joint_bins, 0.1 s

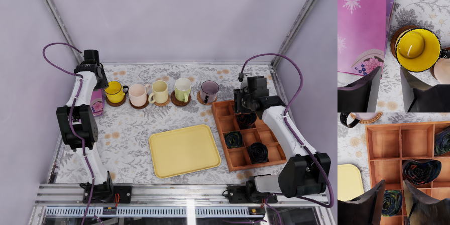R joints 7 78 64 -37 0 0, 338 -265 167, 63 7 -78, 11 -99 1, 32. L joints 7 112 98 -43 -7 -11, 472 375 145, 52 20 -83, 34 -94 -1, 31. Camera -177 38 976, 52 1 -86, 0 -100 -1

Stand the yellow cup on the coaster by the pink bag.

128 128 128 128 128 128 93 130 119 120 128 129 130 94
